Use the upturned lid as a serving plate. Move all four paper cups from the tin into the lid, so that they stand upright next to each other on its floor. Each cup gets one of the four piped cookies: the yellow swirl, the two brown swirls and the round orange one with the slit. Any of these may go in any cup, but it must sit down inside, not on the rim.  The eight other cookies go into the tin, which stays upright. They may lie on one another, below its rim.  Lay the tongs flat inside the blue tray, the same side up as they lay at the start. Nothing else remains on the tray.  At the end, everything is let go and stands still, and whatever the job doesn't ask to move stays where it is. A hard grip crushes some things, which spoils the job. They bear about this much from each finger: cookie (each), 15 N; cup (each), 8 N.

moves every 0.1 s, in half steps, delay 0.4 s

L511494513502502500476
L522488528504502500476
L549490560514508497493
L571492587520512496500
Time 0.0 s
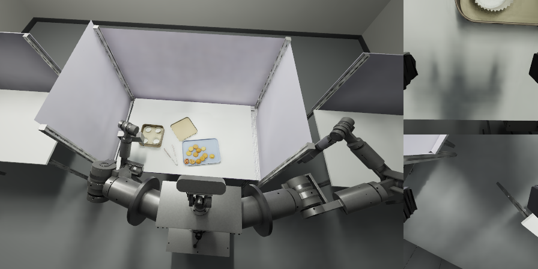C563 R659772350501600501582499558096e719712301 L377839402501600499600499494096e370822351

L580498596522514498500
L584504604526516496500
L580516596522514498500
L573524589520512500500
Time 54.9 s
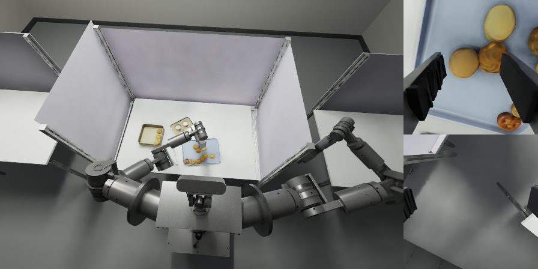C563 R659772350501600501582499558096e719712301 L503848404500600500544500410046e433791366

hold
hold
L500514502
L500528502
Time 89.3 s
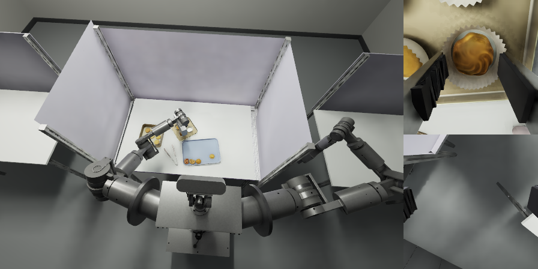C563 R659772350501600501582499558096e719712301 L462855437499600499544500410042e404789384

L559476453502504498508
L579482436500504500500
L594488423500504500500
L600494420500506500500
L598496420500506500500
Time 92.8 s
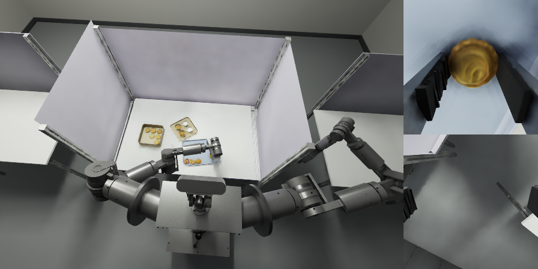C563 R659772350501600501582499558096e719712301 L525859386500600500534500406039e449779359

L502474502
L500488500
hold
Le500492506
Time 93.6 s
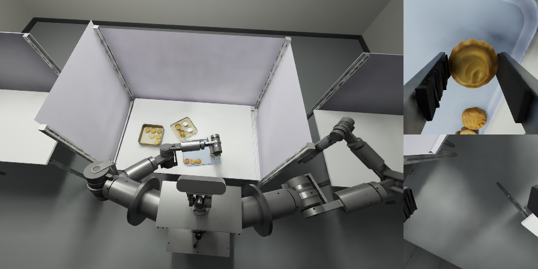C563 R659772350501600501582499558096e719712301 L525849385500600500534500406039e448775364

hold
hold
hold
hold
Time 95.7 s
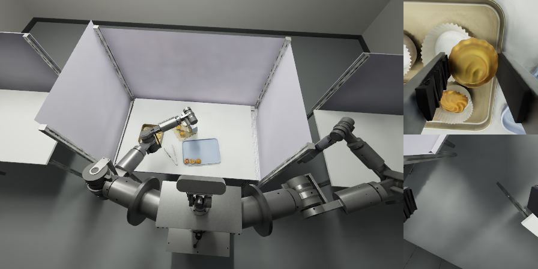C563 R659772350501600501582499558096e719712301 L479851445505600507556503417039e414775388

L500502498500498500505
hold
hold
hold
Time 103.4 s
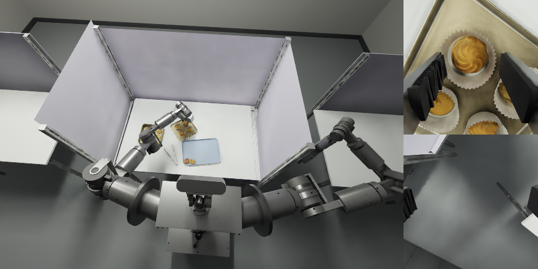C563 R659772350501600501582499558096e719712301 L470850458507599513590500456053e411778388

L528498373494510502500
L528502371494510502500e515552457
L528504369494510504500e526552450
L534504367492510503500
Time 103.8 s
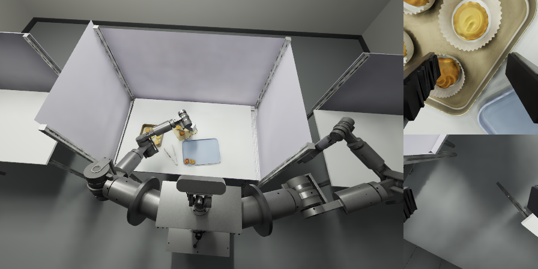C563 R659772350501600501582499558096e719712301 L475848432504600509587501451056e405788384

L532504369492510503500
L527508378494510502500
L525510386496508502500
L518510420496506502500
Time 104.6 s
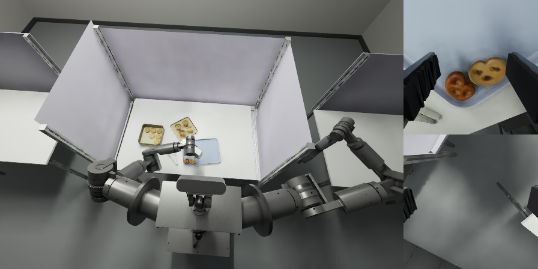C563 R659772350501600501582499558096e719712301 L486850380500600500580500440056e413804367

hold
hold
hold
hold
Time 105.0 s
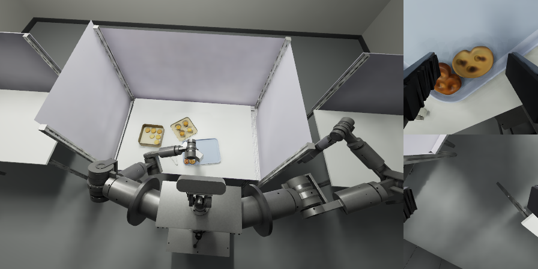C563 R659772350501600501582499558096e719712301 L487850377500600500579500439056e415806363

L500514500500496500500
L500528502500492500500
L500536502500494500500
L500542500500496500500
L498532500
L498518500
L496508494
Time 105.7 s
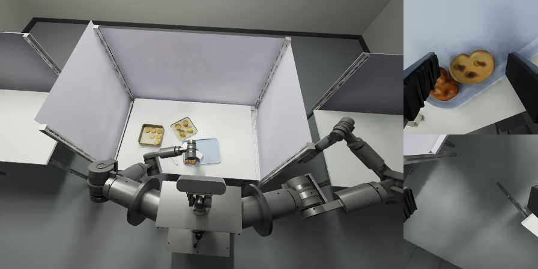C563 R659772350501600501582499558096e719712301 L487855378500600500582500442056e414807362

L491502489
L496502494500500500488
L498502500500500500488
hold
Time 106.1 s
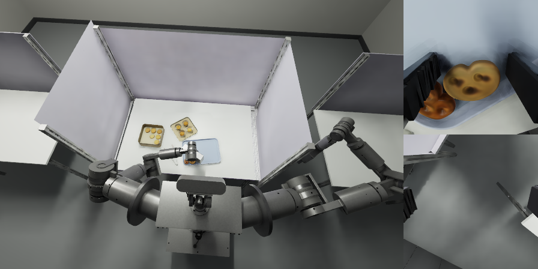C563 R659772350501600501582499558096e719712301 L487860377500600500582500443056e412809361

L500500500
L500490500
L500480500
L502462500
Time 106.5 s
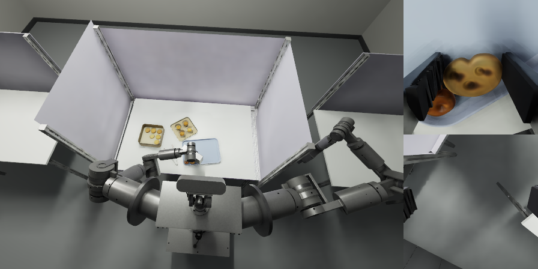C563 R659772350501600501582499558096e719712301 L486860377500600500582500443046e412809361

L502446500
L502458502
L502474502
L502488500
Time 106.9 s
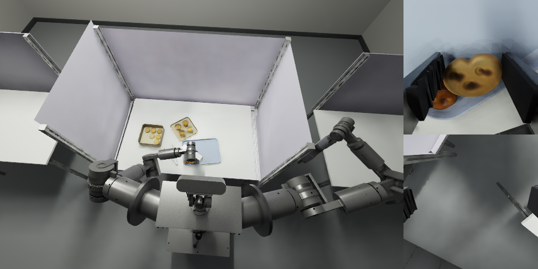C563 R659772350501600501582499558096e719712301 L486856376500600500582500443046e413808362

Le506504494
hold
hold
hold
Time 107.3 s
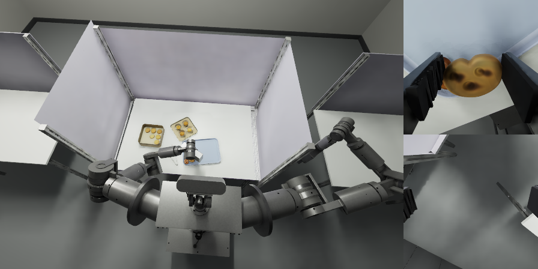C563 R659772350501600501582499558096e719712301 L486849377500600500582500443046e415806363

hold
L486490505500496500500
L473480512
L442474531500484500500
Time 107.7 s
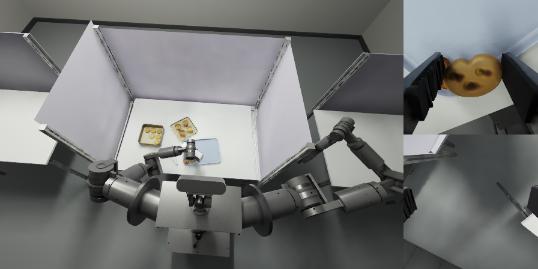C563 R659772350501600501582499558096e719712301 L486849377500600500582500443046e414807363

L411472545500472500500
L394478552500468500500
L384482557500464500500
L382488557500460500500
L382492557500460500500e429518495
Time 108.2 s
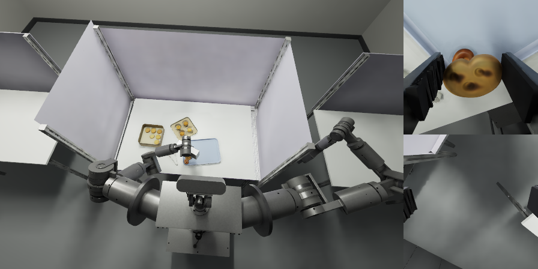C563 R659772350501600501582499558096e719712301 L474844383500600500589500454046e407808365

L380494557500462500500e433516491
L382498555500460500500
L380500557500460500500
L380502557500460500500
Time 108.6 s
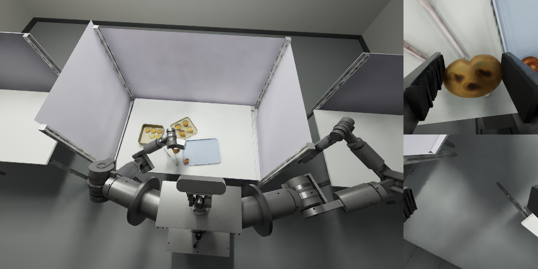C563 R659772350501600501582499558096e719712301 L444840397500600500599500485046e388811366

L380506557500460500500
L380510557500462500500
L393518548500466500500e447500488
L409526541500470500500e459504485
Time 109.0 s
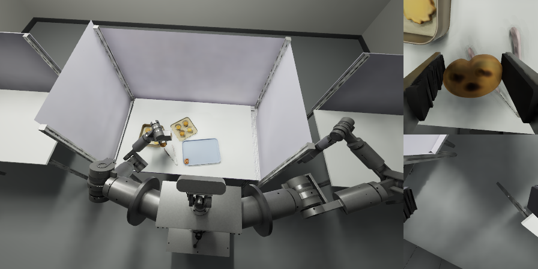C563 R659772350501600501582499558096e719712301 L421840408500600500599500512046e375813365

L448542522500484500500
L479554508498494502500
L492562501
L498564498
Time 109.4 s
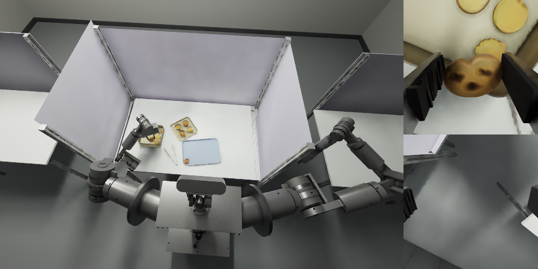C563 R659772350501600501582499558096e719712301 L398844419501600500592499538046e362813363

L498544496
L498524496
L500510498500500500505
L500502500500500500505
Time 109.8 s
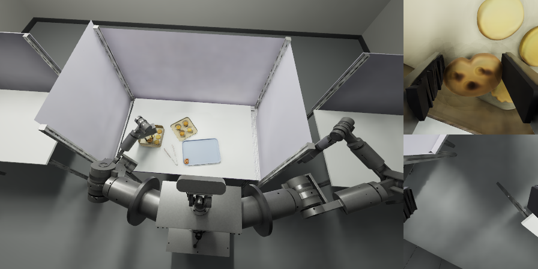C563 R659772350501600501582499558096e719712301 L396857420500600500591500541046e358815360

L498500500
hold
hold
hold
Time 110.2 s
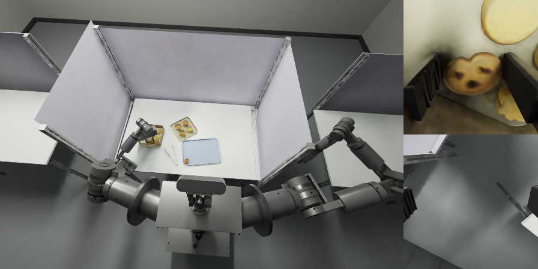C563 R659772350501600501582499558096e719712301 L396860420500600500591500541050e358816358

L500484500
L500468500
L502450502
L504436500502502500500
L535446485502516498505
L562460471500528498505
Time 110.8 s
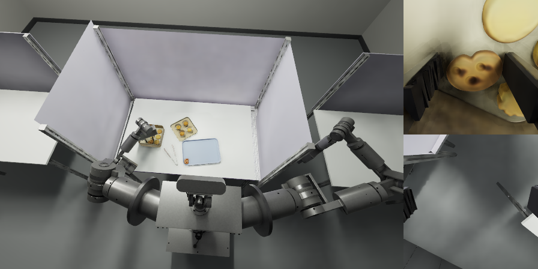C563 R659772350501600501582499558096e719712301 L395857420500600499591501540050e359815359

L587472457500542500500
L606480446500550500500
L610488441500552500500
L610492441502554500500
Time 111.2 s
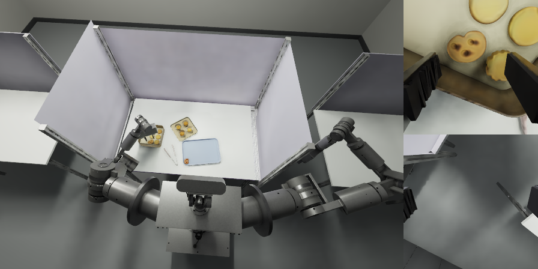C563 R659772350501600501582499558096e719712301 L405845415500600500597500525055e365813363

L610496441500554500500e576508492
L610500441500552500500e579506490
L612506439500552498500
L610508441500554498500
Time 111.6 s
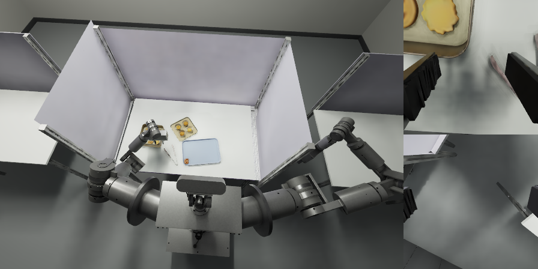C563 R659772350501600501582499558096e719712301 L429842402500600500599500484055e378814364

L610510441500552500500
L610514441500550502500
L596520446500544500500
L585526453500538500500e555496480
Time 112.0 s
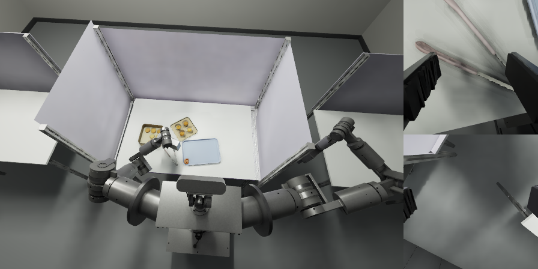C563 R659772350501600501582499558096e719712301 L450843391500600500586500450055e392814363

L556524470500522500500e539500481
L531520480500508500500
L511512491
hold
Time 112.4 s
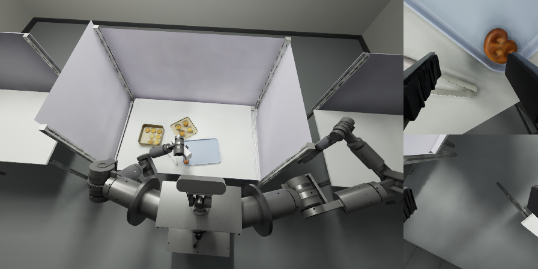C563 R659772350501600501582499558096e719712301 L473848379500600500563500422055e404812361

hold
hold
L500514500
L498528502
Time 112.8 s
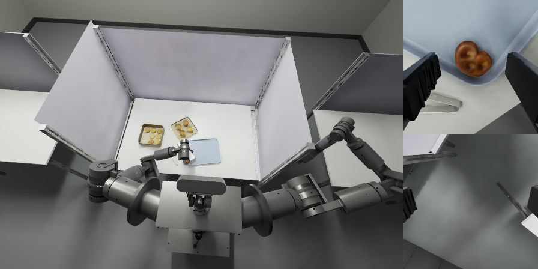C563 R659772350501600501582499558096e719712301 L476850377500600500561500421055e407812359

L496536500
L498542500
L498532500
L498518500
L494508496
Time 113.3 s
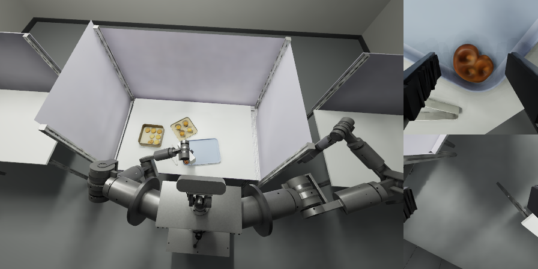C563 R659772350501600501582499558096e719712301 L476855377500600500561500421055e406813358

L489502493
L496500494500500500484
L502500496500500500484
L502500498500500500495
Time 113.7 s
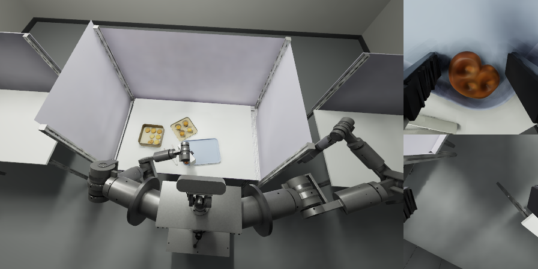C563 R659772350501600501582499558096e719712301 L475860377500600500561500421055e404814357

hold
L500490498
L500480498
L500462500
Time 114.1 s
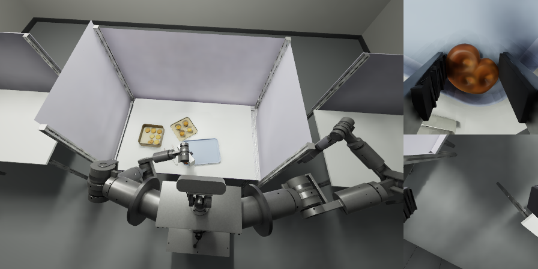C563 R659772350501600501582499558096e719712301 L475860376500600500561500421042e404815357

L500448502
L504458502
L504472502
L502488500
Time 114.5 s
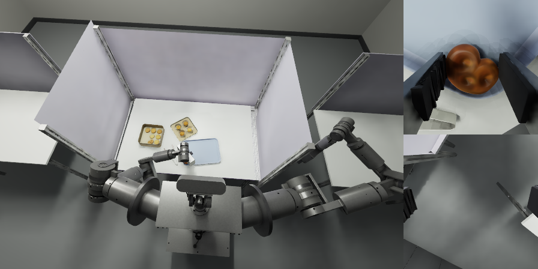C563 R659772350501600501582499558096e719712301 L474856376499600500561500421042e405814357

L500498500
hold
hold
hold
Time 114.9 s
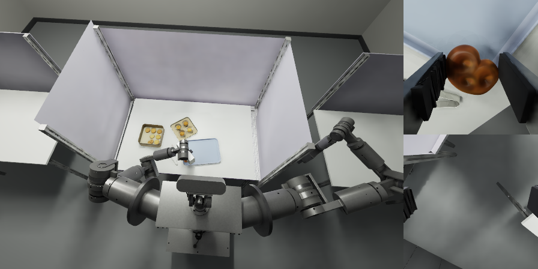C563 R659772350501600501582499558096e719712301 L475849376500600500561500421042e407812359

L488492507
L477486514500498500500
L450482534500492500500
L426480550500488500500
L408484561500484500500
L399488568500482500500
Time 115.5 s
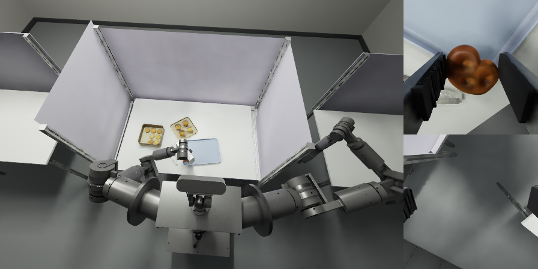C563 R659772350501600501582499558096e719712301 L472848377500600500561500421042e404812360

L395492568500482500500
L397494568500482500500
L397496568500480500500e434500505
L395496568500480500500e436498503
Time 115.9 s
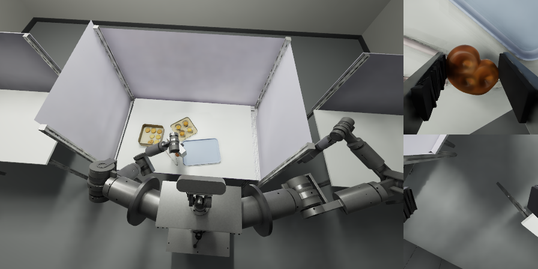C563 R659772350501600501582499558096e719712301 L453844390500600500570500429042e392812364

L397500566500482500500
L395502566500482500500
L395506566500480500500
L395508566500480500500
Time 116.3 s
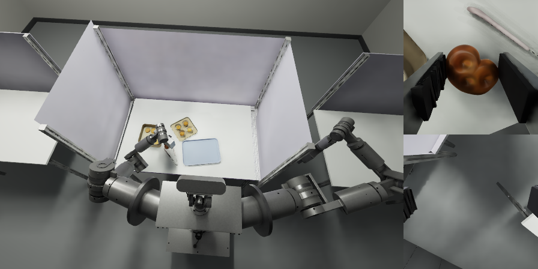C563 R659772350501600501582499558096e719712301 L430843405500600499580500440042e376811367

L397512566500482500500
L397518566500482502500
L410530555500484502500
L425540546500486500500
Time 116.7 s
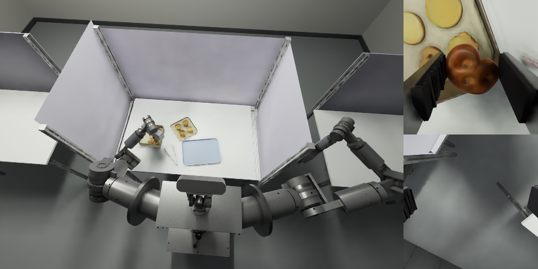C563 R659772350501600501582499558096e719712301 L407844419500600499588499452042e362808368

L456546525500492500500e489506489
L484548505e503516484
L498534498
L500520498
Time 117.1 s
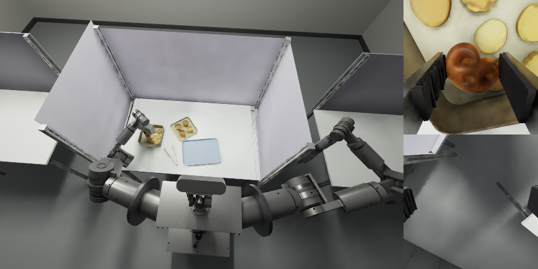C563 R659772350501600501582499558096e719712301 L388851432500600500593500463042e352806368

L500510500500500500505
L500502500500500500505
hold
hold
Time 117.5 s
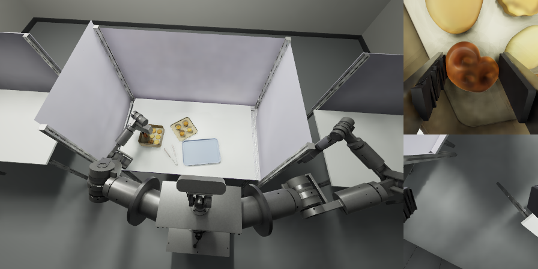C563 R659772350501600501582499558096e719712301 L386858433500600500593500464042e351807366

hold
hold
L500482500
L500464500
